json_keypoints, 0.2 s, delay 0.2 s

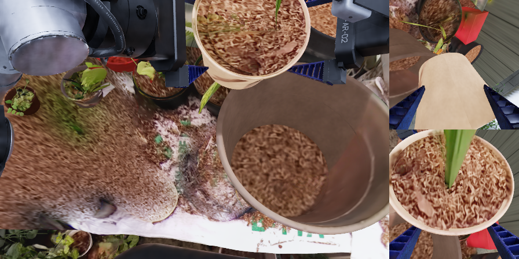R 510 -133 468, 24 77 -59, 91 4 41, 103. L 495 20 464, 57 -48 -66, 80 14 59, 103. Camera 143 -15 812, 44 6 -90, 13 -99 0
{"right": {"points": [481.4, -225.7, 538.0, 453.6, -134.9, 442.1, 565.9, -130.6, 493.0]}, "left": {"points": [426.2, 76.8, 543.8, 544.4, 28.2, 500.4, 446.1, 11.1, 427.7]}}

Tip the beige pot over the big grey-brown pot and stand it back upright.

{"right": {"points": [483.5, -241.2, 532.6, 460.3, -145.3, 440.5, 566.1, -138.6, 503.6]}, "left": {"points": [415.2, 38.5, 542.1, 538.0, -9.7, 513.6, 449.9, -26.1, 428.8]}}
